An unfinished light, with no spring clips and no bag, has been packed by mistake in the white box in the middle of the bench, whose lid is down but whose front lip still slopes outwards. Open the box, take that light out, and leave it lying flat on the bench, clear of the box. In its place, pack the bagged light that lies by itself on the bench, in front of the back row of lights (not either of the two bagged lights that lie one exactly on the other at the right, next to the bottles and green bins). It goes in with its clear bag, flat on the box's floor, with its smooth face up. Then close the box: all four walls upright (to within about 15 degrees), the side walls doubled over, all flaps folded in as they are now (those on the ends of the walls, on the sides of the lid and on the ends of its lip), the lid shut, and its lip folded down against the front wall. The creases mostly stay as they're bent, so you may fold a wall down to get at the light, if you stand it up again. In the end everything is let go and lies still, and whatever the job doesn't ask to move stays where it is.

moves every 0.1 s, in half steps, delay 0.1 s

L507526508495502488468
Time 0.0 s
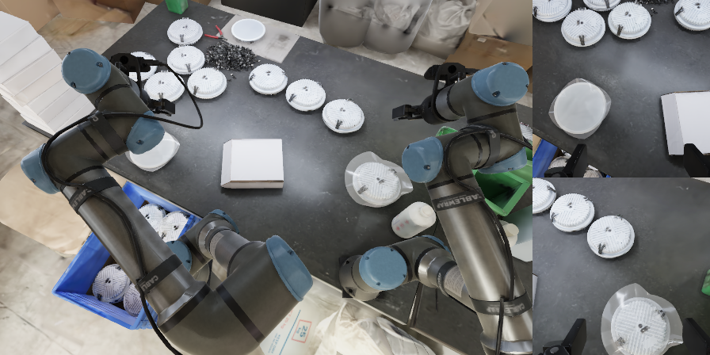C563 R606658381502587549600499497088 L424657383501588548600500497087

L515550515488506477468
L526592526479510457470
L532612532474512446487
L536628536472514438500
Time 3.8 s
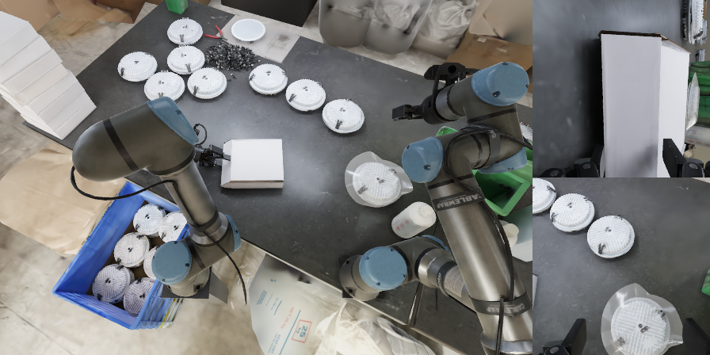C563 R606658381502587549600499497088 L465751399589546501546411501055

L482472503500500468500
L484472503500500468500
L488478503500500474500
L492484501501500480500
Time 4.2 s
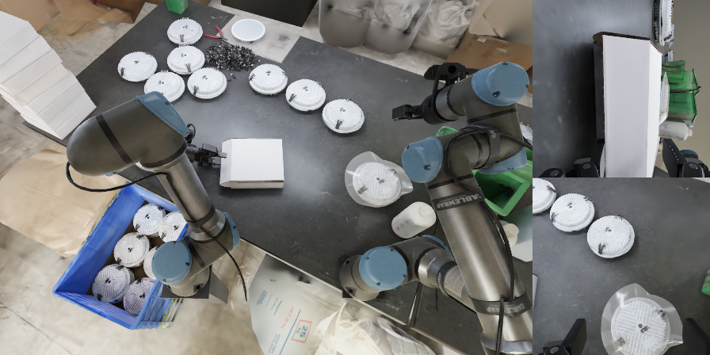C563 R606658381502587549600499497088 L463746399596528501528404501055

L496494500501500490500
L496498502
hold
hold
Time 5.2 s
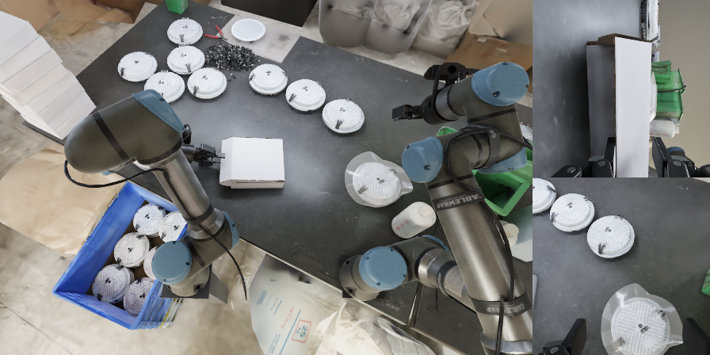C563 R606658381502587549600499497088 L462745399597524501524403500020

L500500500500500500480
L500500500500500500485
hold
hold
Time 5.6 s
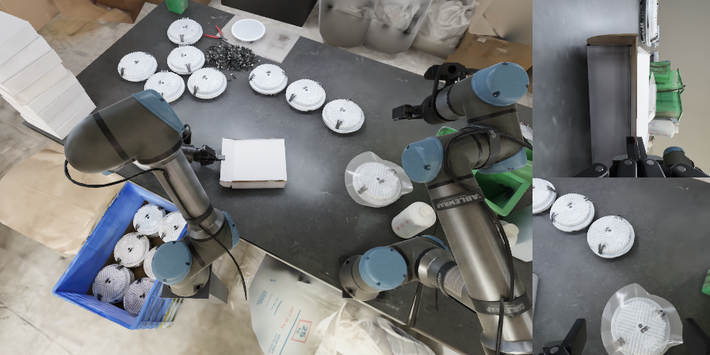C563 R606658381502587549600499497088 L462745399597524501524403500002

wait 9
L504474500500500504498
L508450499500500506498
L522410499501500510498
L530392500501500512498
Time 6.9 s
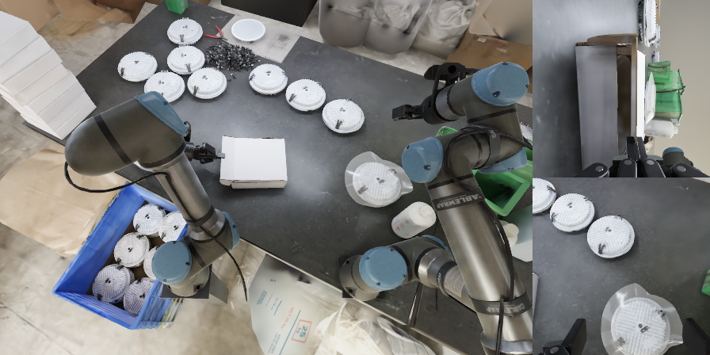C563 R606658381502587549600499497088 L463739399597526501526403501002

L546382501501500514498
L554386500501500516498
L566392502501500514498
L574396501499500514498
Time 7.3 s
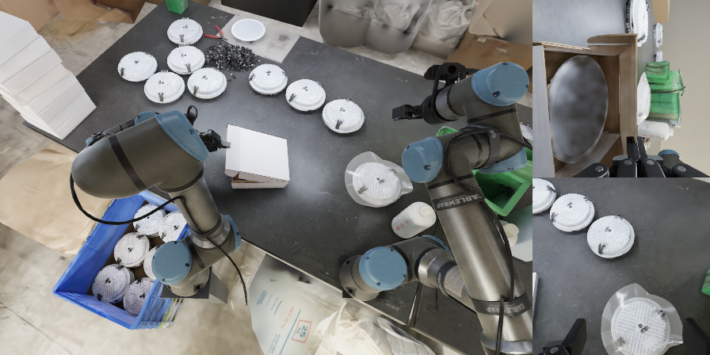C563 R606658381502587549600499497088 L471720399594534501534406501002

L586406500499500514498
L592414500501500518498
L602424501502500524498
L606432501502500528498
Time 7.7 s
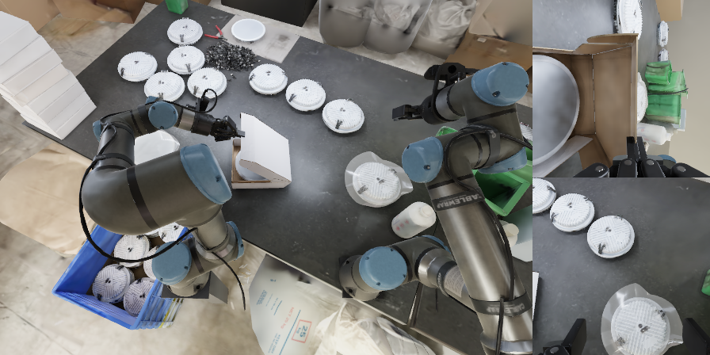C563 R606658381502587549600499497088 L486703400590544501544410501002

L614444500500500530498
L616454500500500530498
L620466502500500530498
L622474500500500530498
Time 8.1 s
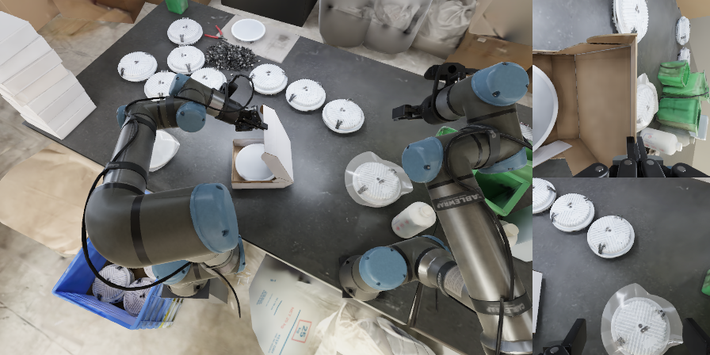C563 R606658381502587549600499497088 L510693400579561501561421501002

L598486500500502524498
L574492499499500518498
L534498502501500508498
L516498501
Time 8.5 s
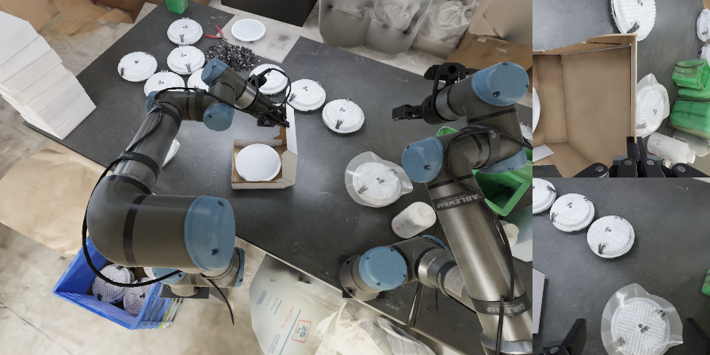C563 R606658381502587549600499497088 L524691400571571501571429502002

hold
hold
hold
L500498500500500500536
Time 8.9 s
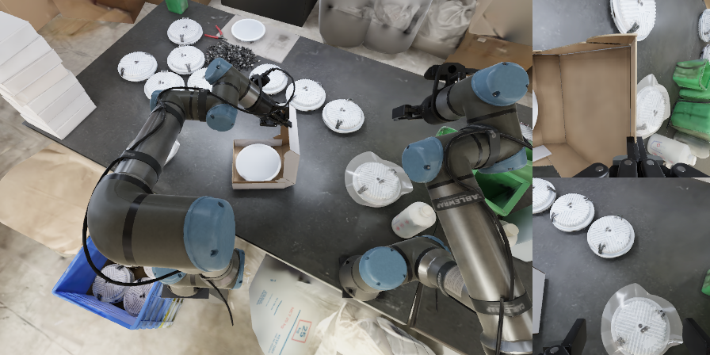C563 R606658381502587549600499497088 L524691400571571501571429501002

L500498500500500500536
L500498500500500500535
L500500500500500500521
L500500500500500500508
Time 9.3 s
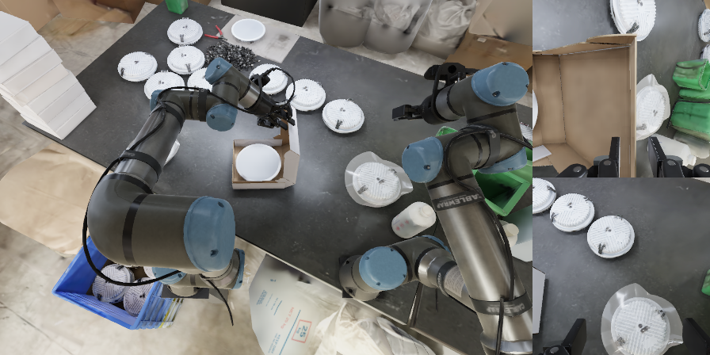C563 R606658381502587549600499497088 L524691400571571501571429501037

hold
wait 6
L490488499
L478476499
L454470499
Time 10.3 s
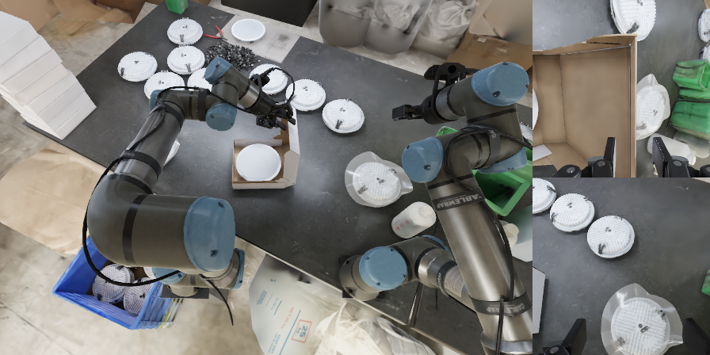C563 R606658381502587549600499497088 L523689400571571500571429501037

L438472500500500504500
L410518500501500510500
L392560499501500516500
L379594496499500518500
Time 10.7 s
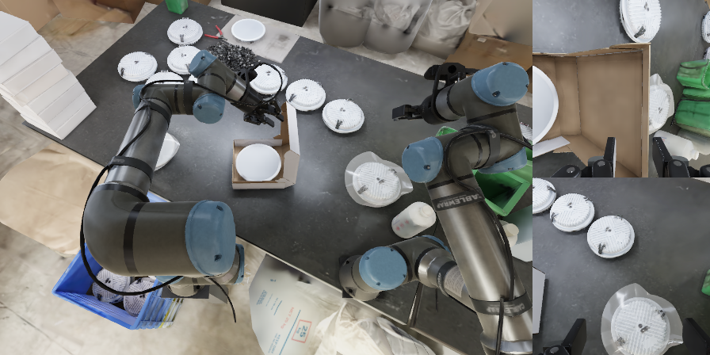C563 R606658381502587549600499497088 L508691400567574501574433501037

L381594496499500520500
L396598497499500518500
L406602498501500516500
L426606499499500510500
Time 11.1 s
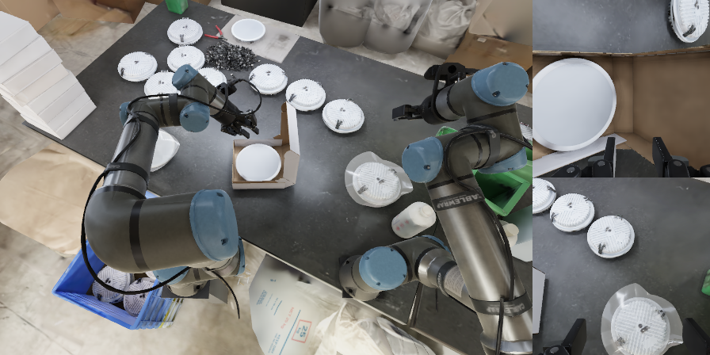C563 R606658381502587549600499497088 L489708400558581501581442501037

L438610498499500508500
L452614499498500506500
L456616497500500506500
L468592498
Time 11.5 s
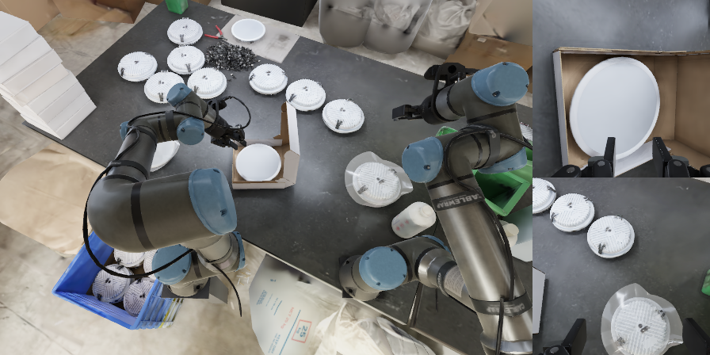C563 R606658381502587549600499497088 L479728400554584501584446501037

L476570498500500504500
L488534499
L494518498
hold
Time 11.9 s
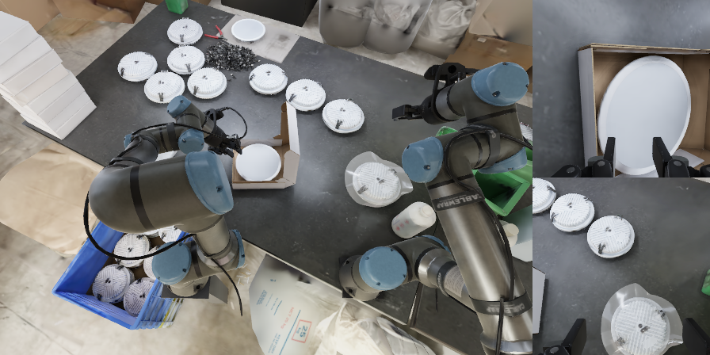C563 R606658381502587549600499497088 L475737400553585501585447501037

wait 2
L506522498
L512542497
L516558495
L516558497498498500500
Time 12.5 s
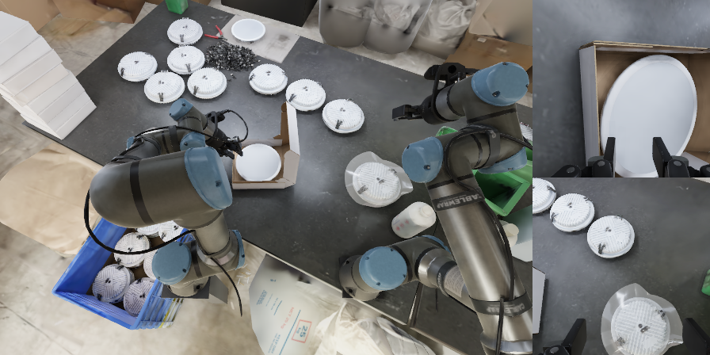C563 R606658381502587549600499497088 L476741400553585501585447501037

L502538496498498498500
L500500500500500500500
L500500500
L494498498
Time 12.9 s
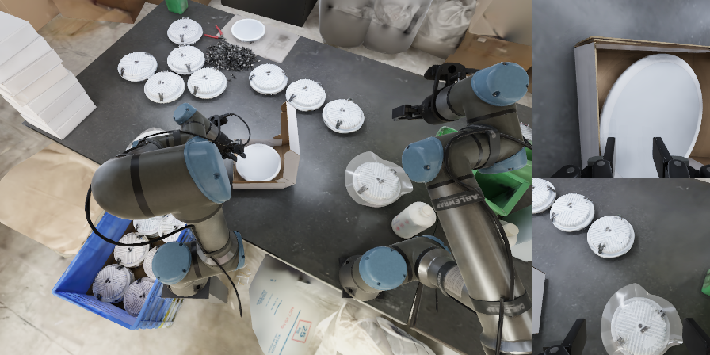C563 R606658381502587549600499497088 L478745400553585501585447501037

L502496498
hold
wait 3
L504506500
L508512499
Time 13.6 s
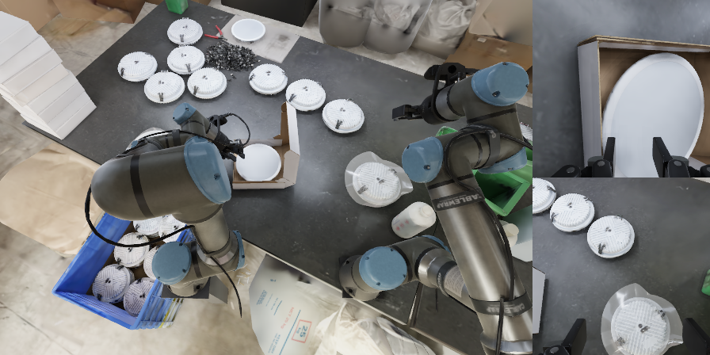C563 R606658381502587549600499497088 L478744399553585501585447501037

L502510498
L494506498
L480502497500498496500
L474502498
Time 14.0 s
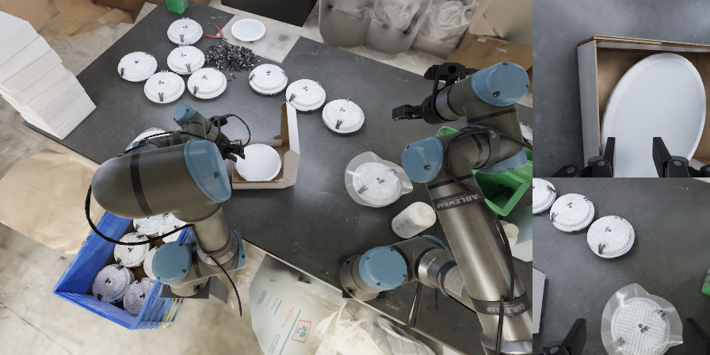C563 R606658381502587549600499497088 L477745399553585501585447501037

L468508498499500492500
L468514498499500492500
L464522498499500488500
L464522498499500488500
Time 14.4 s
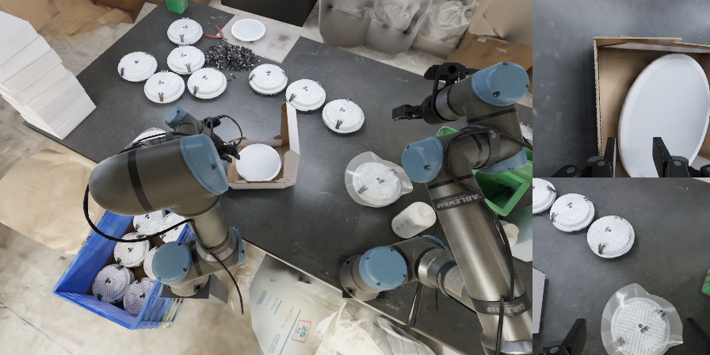C563 R606658381502587549600499497088 L471747399558582502582442502037

L470524498499500488500
L476520498499500488500
L482518499499500492500
L486514499499500492500
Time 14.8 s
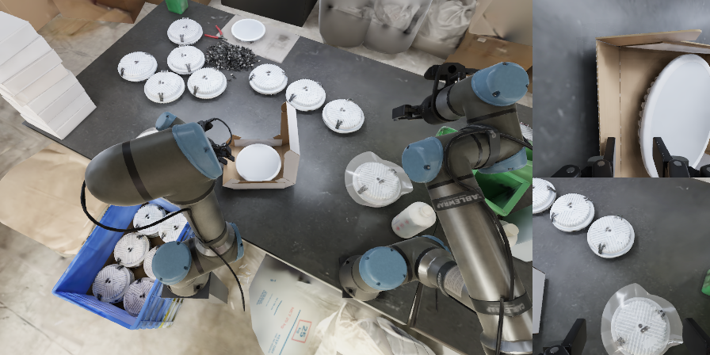C563 R606658381502587549600499497088 L467751399563577502577437501037

L492508501
L496502500
hold
hold
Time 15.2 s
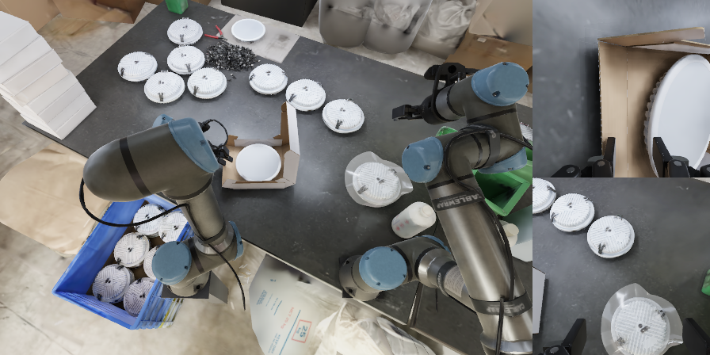C563 R606658381502587549600499497088 L466751399565576502576435502037

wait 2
L510500499
L520498499500500496500
L536496500499500492500
L542496501499500490500
L542502501499502492500
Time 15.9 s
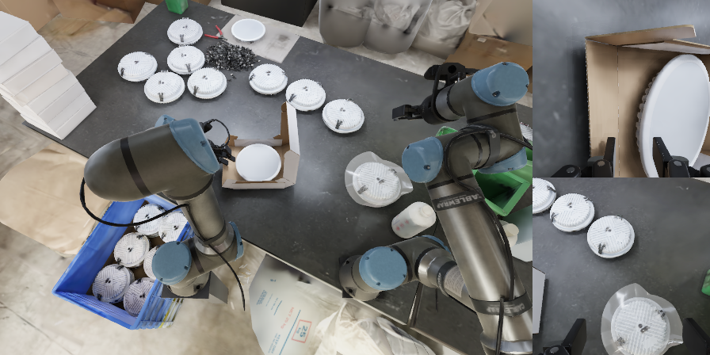C563 R606658381502587549600499497088 L471751399567574502574433502037

L536506500
L528512500
L524516498
L516516499
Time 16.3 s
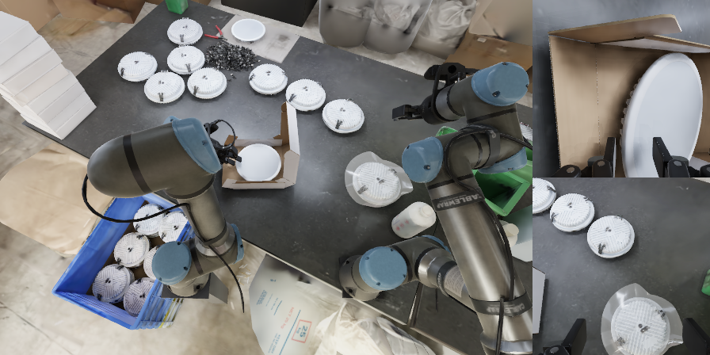C563 R606658381502587549600499497088 L476752400569573501573431501037

L512514499
L506508500
L504504500
hold
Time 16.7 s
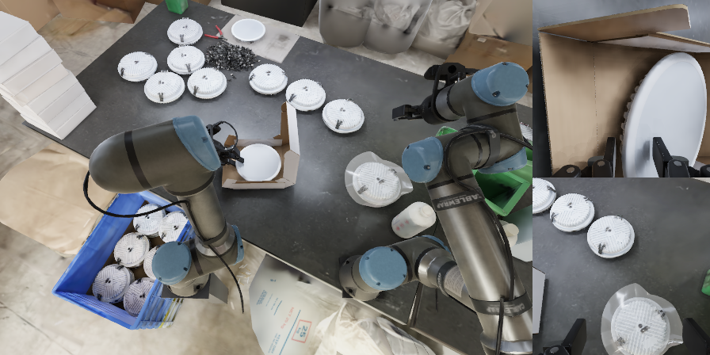C563 R606658381502587549600499497088 L477754400569573501573431501037

hold
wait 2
L500500500500500498462
L500500500500500498462
L500502498500500498463
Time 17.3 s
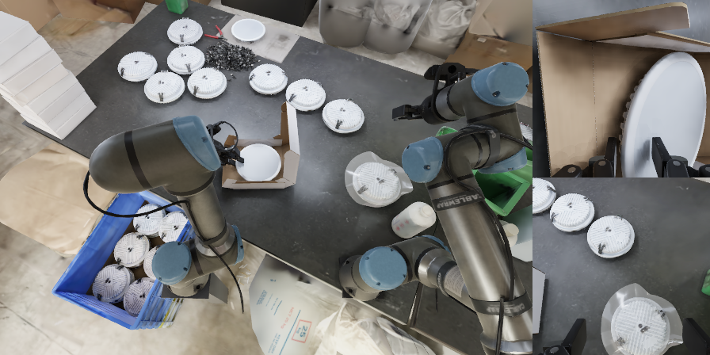C563 R606658381502587549600499497088 L478754399569572501572431501030

L500502500500500500475
L500502500500500500475
L500500500498500500475
hold
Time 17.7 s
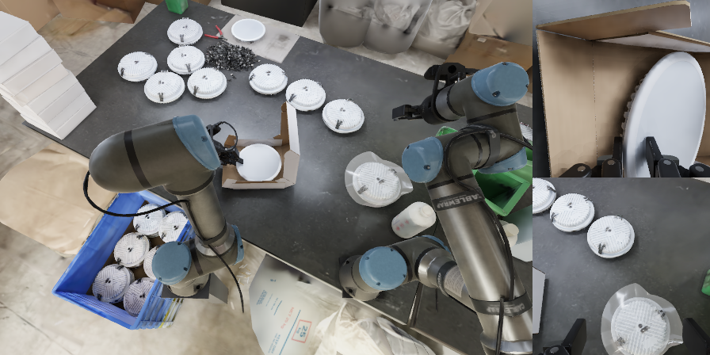C563 R606658381502587549600499497088 L478754399569572501572431501025

hold
hold
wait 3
L500490500501500490490
L500478500501500482490
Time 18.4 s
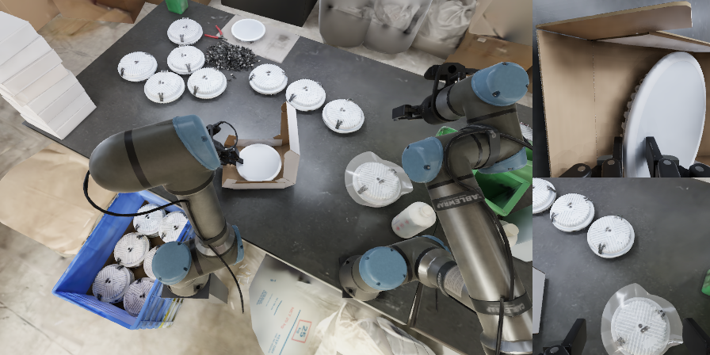C563 R606658381502587549600499497088 L478754399570572501572430502024

L502458500502498466490
L504448502501498460478
L512434503501500456480
L520428505501500458484
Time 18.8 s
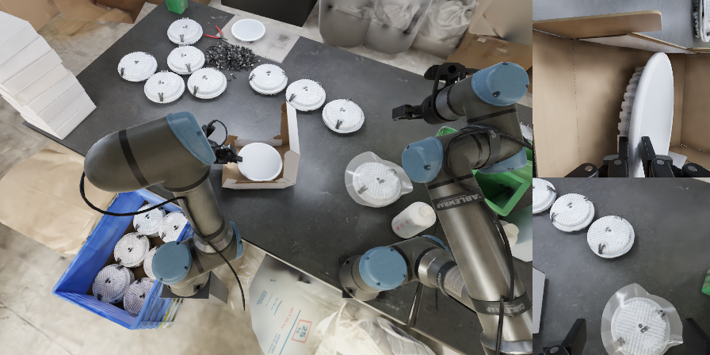C563 R606658381502587549600499497088 L478747399583556501556417502014

L510410503502500474487
L494398502501498486490
L480386501502500498492
L478386501500500500493
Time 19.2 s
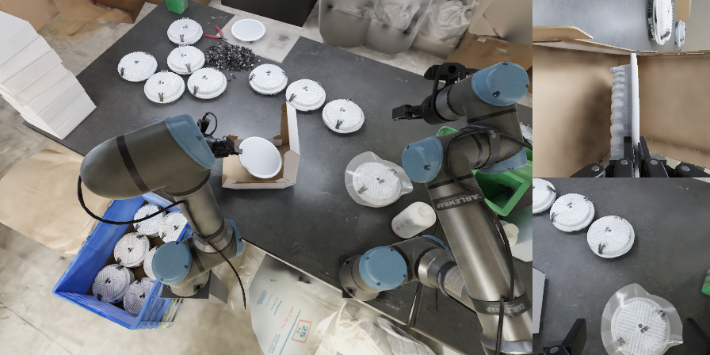C563 R606658381502587549600499497088 L479728399591542501542409502007

L477392510502500502493
L475398518
L471428552502494500493
L467452580500486500493
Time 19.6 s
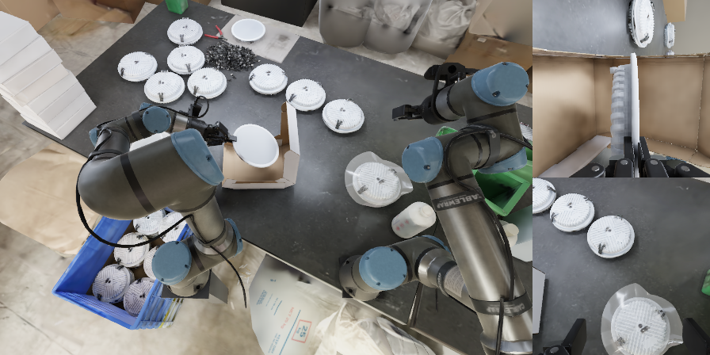C563 R606658381502587549600499497088 L475710402590543502543410501007

L464484617500480498493
L463498631500480500493
L459508643500480500493
L461508643500480500493
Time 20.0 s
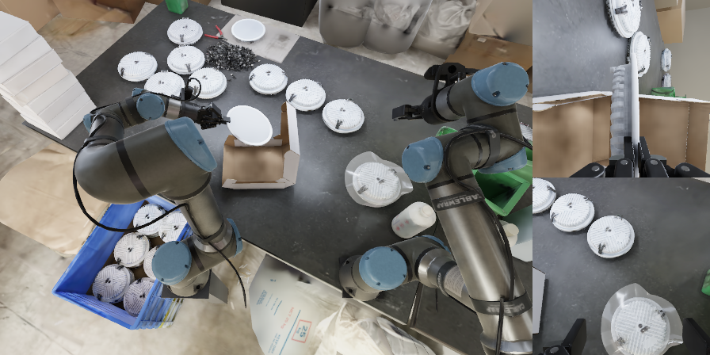C563 R606658381502587549600499497088 L468709425589543513543410506007

L461508643500480498493
L461508641500480500493
L464518627500480500493
L469528612500480500493
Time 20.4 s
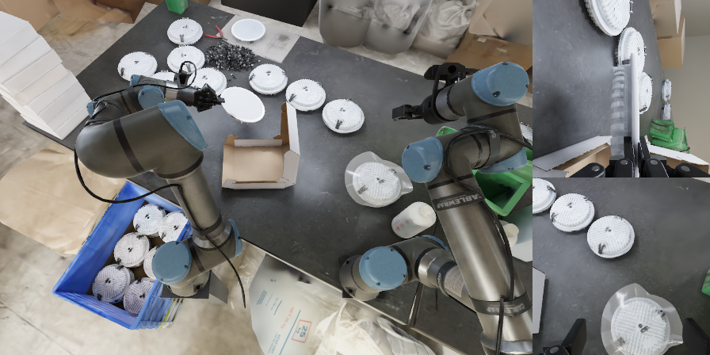C563 R606658381502587549600499497088 L461711447587543523542410511007

L479550580500488498493
L486564557
L494586524
L499594510
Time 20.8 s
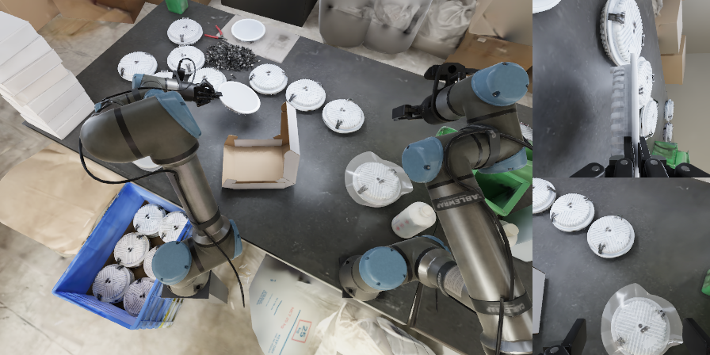C563 R606658381502587549600499497088 L457723462586543529540410514007

L498594498500500502493
L494588498498500504493
L488574497497500510493
L486566495497500512493
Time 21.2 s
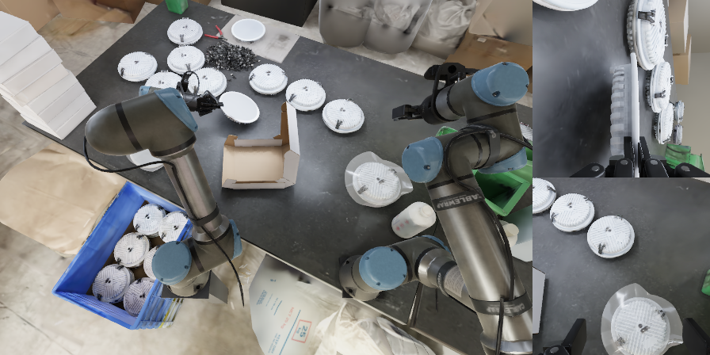C563 R606658381502587549600499497088 L456739461585545528543411514008

L486556493495500514492
L488554495495500514490
L490546495493500514489
L494542494495500514488
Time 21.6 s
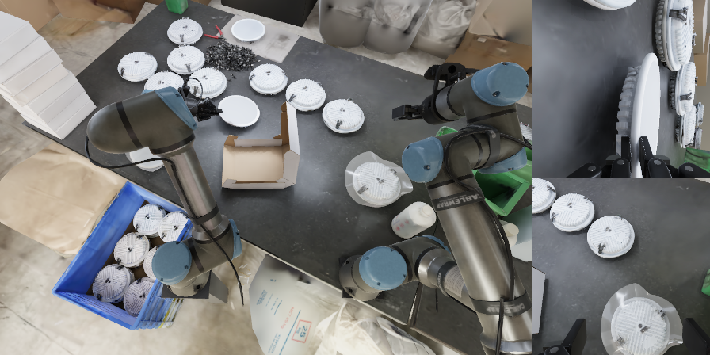C563 R606658381502587549600499497088 L453748461580554527551416517012

L496532496495500512487
L498524498497500508486
L500512498
L500506498
